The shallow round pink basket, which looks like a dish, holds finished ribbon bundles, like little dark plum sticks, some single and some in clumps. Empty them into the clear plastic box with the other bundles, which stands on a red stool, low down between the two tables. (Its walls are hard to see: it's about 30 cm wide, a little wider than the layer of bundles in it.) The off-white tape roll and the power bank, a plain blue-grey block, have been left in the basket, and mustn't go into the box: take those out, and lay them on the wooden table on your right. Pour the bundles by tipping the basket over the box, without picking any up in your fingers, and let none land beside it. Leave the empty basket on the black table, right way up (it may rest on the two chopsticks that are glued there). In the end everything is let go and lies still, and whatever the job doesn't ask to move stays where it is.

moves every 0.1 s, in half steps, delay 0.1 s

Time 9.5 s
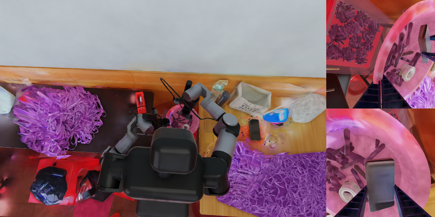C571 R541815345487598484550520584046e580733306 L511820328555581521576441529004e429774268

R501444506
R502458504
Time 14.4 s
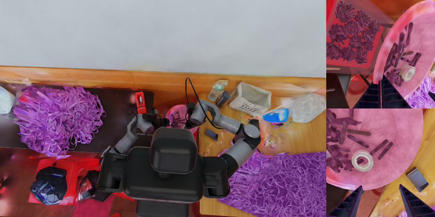C571 R547807322500600501594500533065e600733292 L511820327554581521576442529004e429774268

R455500510500510500500e467494531
R478500506e486486519
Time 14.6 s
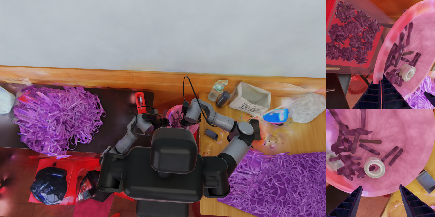C571 R542807323500600501596500529065e596733295 L511820327554581521576442529004e429774268

R494500503
hold
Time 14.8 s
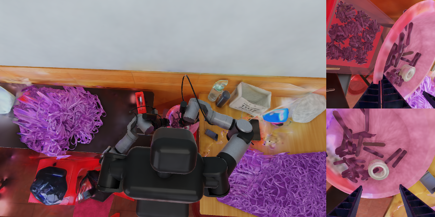C571 R541807324500600501596499529065e595732297 L511820327554581521576442529004e429774268

hold
hold
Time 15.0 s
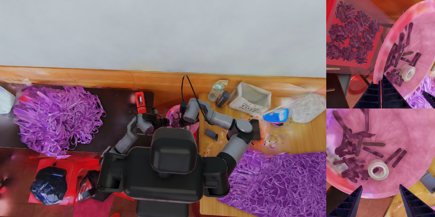C571 R541807324500600501596499529065e596733296 L511820327554581521576442529004e429774268

R498520498502524502500
R496544496504546504500
R495556494503542506496
